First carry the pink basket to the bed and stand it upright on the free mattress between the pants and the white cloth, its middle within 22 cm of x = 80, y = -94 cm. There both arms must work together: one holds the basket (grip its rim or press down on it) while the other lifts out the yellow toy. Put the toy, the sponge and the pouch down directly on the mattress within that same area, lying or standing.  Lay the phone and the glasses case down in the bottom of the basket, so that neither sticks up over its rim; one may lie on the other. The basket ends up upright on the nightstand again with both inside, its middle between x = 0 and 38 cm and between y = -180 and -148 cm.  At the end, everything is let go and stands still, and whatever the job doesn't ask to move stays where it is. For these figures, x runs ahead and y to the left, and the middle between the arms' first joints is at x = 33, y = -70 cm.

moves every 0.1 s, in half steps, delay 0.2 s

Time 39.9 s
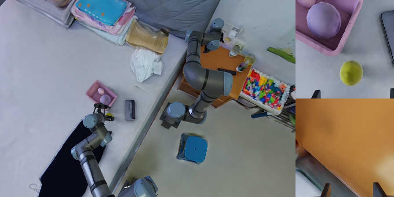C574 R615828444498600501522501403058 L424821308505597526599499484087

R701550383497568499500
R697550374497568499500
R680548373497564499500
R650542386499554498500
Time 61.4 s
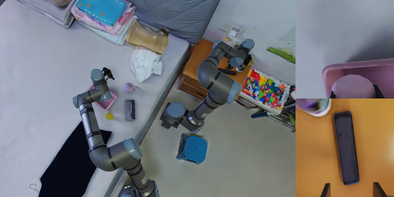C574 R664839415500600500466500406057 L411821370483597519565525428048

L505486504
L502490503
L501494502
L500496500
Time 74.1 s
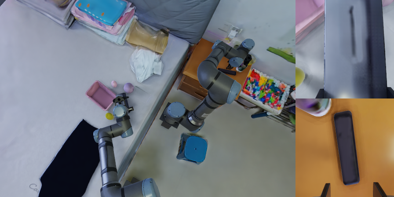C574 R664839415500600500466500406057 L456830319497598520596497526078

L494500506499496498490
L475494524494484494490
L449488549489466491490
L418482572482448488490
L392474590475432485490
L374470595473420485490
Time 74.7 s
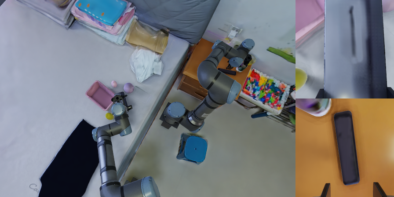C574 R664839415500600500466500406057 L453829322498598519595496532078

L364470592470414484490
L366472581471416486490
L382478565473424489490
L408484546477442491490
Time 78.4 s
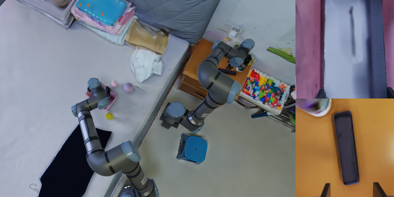C574 R664839415500600500466500406057 L418841346503600498558500581078

L499544498
L499534498
L499526498
L499516498500500500514
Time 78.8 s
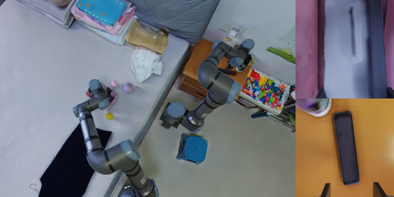C574 R664839415500600500466500406057 L418846346503600498558500581078

L499510498500500500510
L499506498500500500510
L499504498500500500510
L499504498500500500510
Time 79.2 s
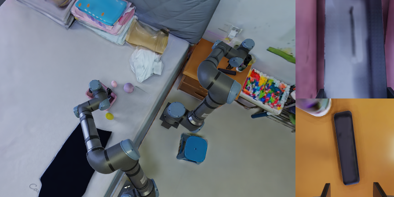C574 R664839415500600500466500406057 L418848346503600498558500581078

L501504497
hold
hold
hold
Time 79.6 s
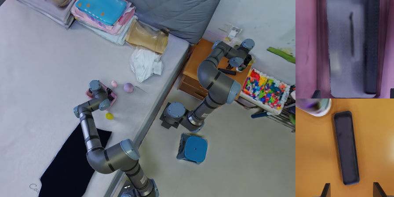C574 R664839415500600500466500406057 L418849346503600498558500581087

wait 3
L498472501
L498446501
L494400492
L492360484
L478350450
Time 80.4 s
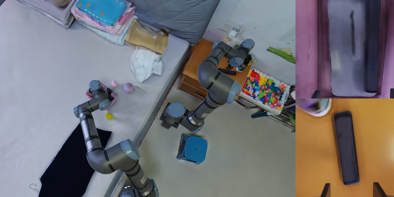C574 R664839415500600500466500406057 L418849345504600497558500581087

L466350417
L455358390
L465396405
L461402396
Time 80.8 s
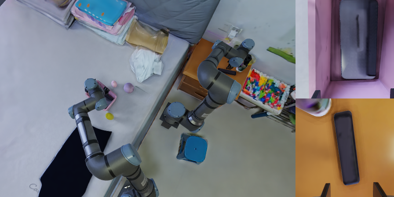C574 R664839415500600500466500406057 L416831340503600498558500581087

L458402388
L452392376
L447384364
L460410394
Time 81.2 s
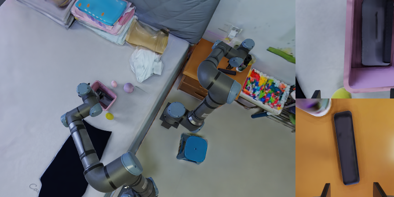C574 R664839415500600500466500406057 L410818328503600498558500581087

L459408390
L457404387
L452394376
L448386366
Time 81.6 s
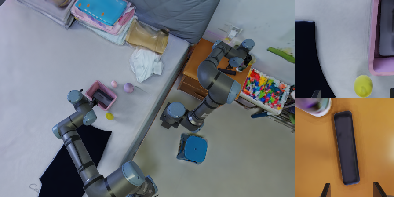C574 R664839415500600500466500406057 L405806313503600498558500581087

L460410394
L459408390
L473434421
L482454445
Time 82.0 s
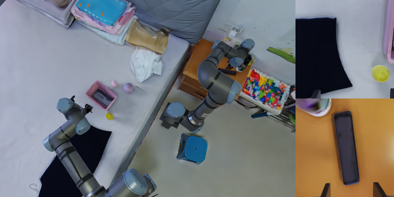C574 R664839415500600500466500406057 L399793299503600498558500581087

L490472468
L496486483
L497492492
L499496496
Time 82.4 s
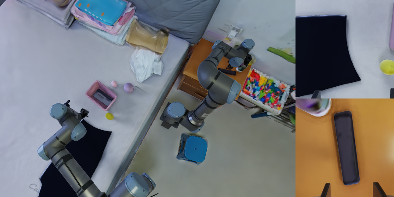C574 R664839415500600500466500406057 L396787291503600498558500581087

hold
hold
hold
L501502504
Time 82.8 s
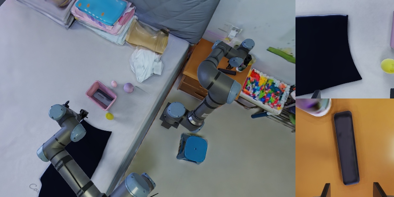C574 R664839415500600500466500406057 L396786290503600498558500581087

L501502504
L501502504
hold
hold
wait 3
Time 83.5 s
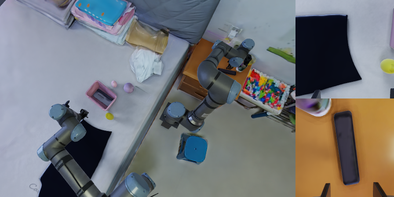C574 R664839415500600500466500406057 L396786291503600498558500581087

hold
R503528501500492500500
R502582499500478500500
R501610497500470500500
R501598497500474500500
R499570496500482500500
R499540498500490500500
R499522498
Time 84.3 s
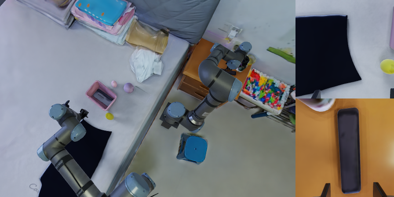C574 R664849416500600500475500403057 L396786291503600498558500581087

R499512498
R499506498
hold
hold
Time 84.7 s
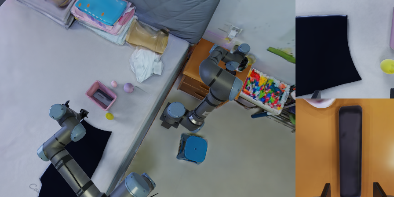C574 R664853415500600500478500402057 L396786291503600498558500581087

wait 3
R500510500
R500522500
R500534500
R502544499
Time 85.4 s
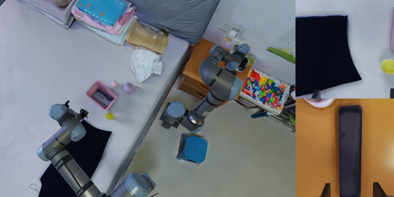C574 R664853415500600500479500402057 L396786291503600498558500581087

R502548499
R502550499
R500544500
R500540500
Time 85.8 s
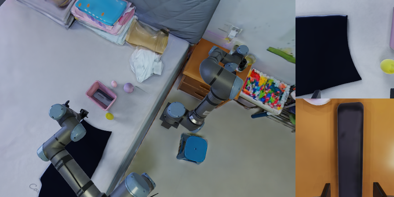C574 R664858415500600500479500402057 L396786291503600498558500581087

R500536500
R500530500
R501528502
R501522502
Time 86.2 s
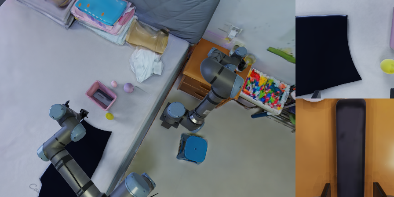C574 R664863415500600500478500402057 L396786291503600498558500581087

R501518502
R500512500500500500460
R500508500500500500460
R500506500500500500460
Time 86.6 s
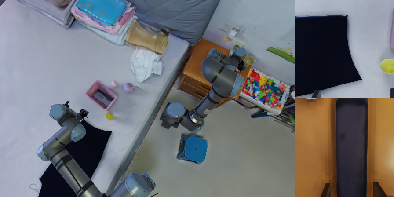C574 R664866415500600500478500402057 L396786291503600498558500581087

hold
R500502500500500500460
R500500500500500500461
R500500500500500500461
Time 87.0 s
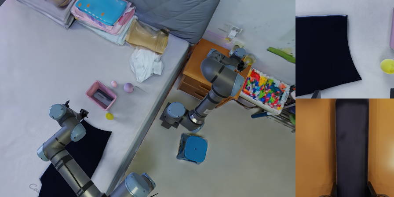C574 R664867415500600500478500402039 L396786291503600498558500581087

R500500500500500500461
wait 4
R500474500
R500450500
R489408498
R482370498
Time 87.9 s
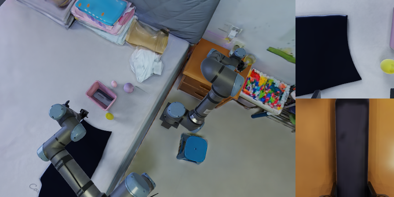C574 R664867415500600500478500402039 L396786291503600498558500581087

R446360488
R414360481
R387368472
R370376465
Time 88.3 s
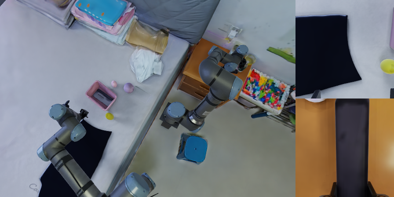C574 R663856414499600500478500402039 L396786291503600498558500581087

R396408471
R392410469
R387410468
R411428476
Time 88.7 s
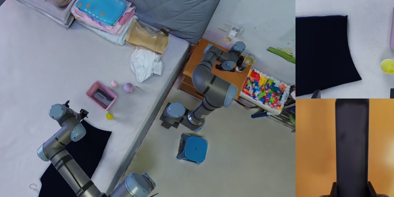C574 R648840411500600500478500402039 L396786291503600498558500581087

R434448482
R462468490
R479482495
R491490497
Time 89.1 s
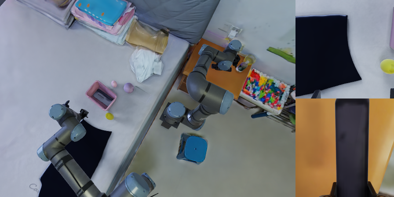C574 R637831408500600500478500402039 L396786291503600498558500581087

R494494499
R497496499
hold
hold
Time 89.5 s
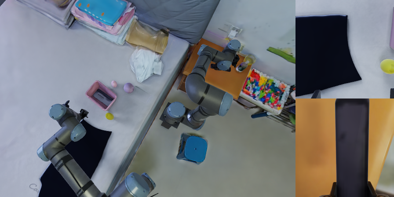C574 R635829407500600500478500402039 L396786291503600498558500581087

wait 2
R499502506499498498490
R486502519499492498490
R464502539500484500490
R436502565500472500490
R402502591500460500490
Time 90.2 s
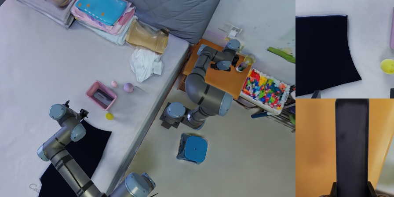C574 R635829408500600500479500402039 L396786291503600498558500581087

R367502614500448500490
R329504633500438500490
R291504641500426500490
R330504610500442500490
